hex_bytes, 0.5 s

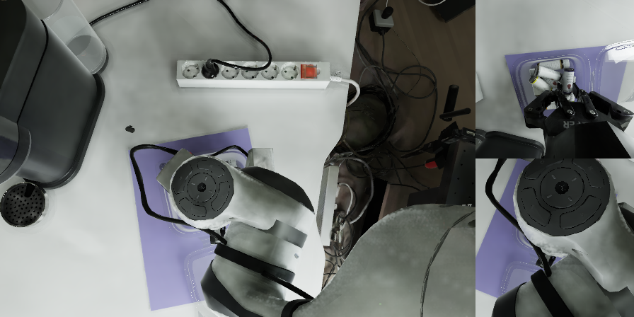R -38 757 55, 0 100 1, 7 1 -100, 36. Camera 798, 0 98 20, 100 0 0

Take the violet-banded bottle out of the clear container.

807806800800800800A3D
